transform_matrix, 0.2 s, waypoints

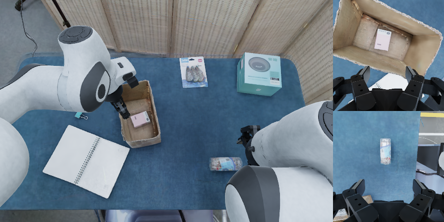R 331 -251 319, 1 0 -100, -100 0 -1, 85. L 522 108 210, -11 -10 -99, -83 -54 15, 64. Camera 267 -33 863, 35 -2 -94, -1 -100 2
right matrix: -0.002 -1.000 0.005 0.331 -1.000 0.002 -0.003 -0.251 0.003 -0.005 -1.000 0.319; gripper: 0.085
left matrix: 0.551 -0.828 -0.110 0.522 -0.834 -0.542 -0.101 0.108 0.024 0.147 -0.989 0.210; gripper: 0.064

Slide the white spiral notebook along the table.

left matrix: 0.650 -0.741 -0.172 0.493 -0.758 -0.612 -0.226 0.159 0.062 0.277 -0.959 0.190
